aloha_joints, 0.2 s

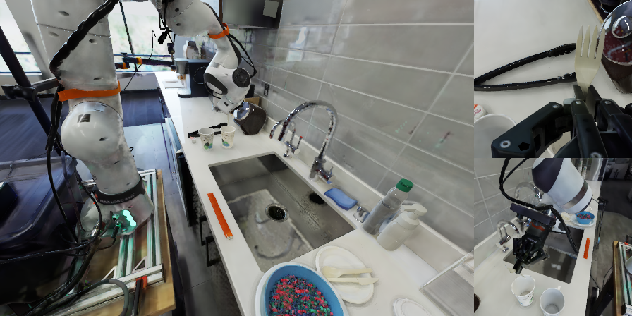R joints 5 8 25 -132 85 147 56, 485 380 403, 14 77 -62, 98 -18 0, 11. Camera 159 -518 746, 33 75 -57, 93 -37 5
[0.090, 0.133, 0.444, -2.297, 1.486, 2.560, 0.983, 0.12]

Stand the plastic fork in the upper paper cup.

[0.093, 0.174, 0.446, -2.294, 1.524, 2.575, 0.925, 0.00]
